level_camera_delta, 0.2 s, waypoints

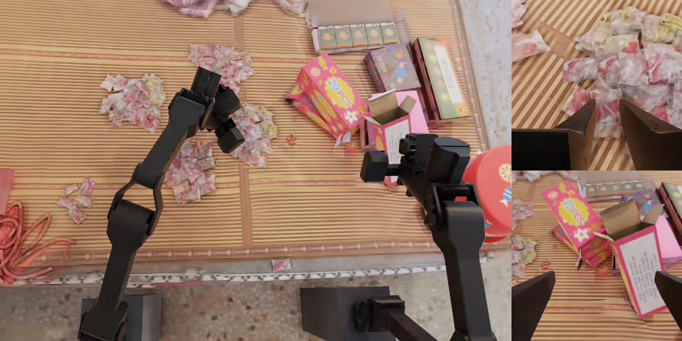R 388 757 280, -4 69 72, 100 1 4, 86. L 42 985 431, 48 83 28, 54 -2 -84, 18. Camera 1012, 11 95 28, 99 -12 0

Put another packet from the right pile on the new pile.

R500500500500500500500 L492481496500500500496
